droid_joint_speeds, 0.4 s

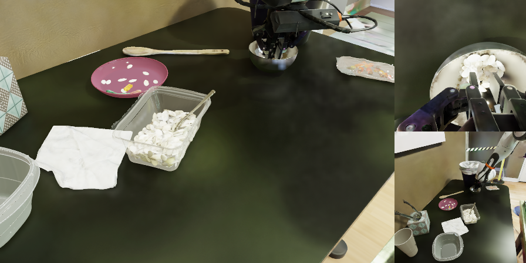R joints -37 42 4 -114 -10 171 6, 554 -348 42, 23 -13 -97, 51 86 0, 22. Camera 67 311 435, 60 -50 -62, -65 -76 -1

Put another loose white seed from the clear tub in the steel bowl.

[0.14, -0.43, 0.03, -0.28, 0.04, -0.25, 0.21, 0.73]
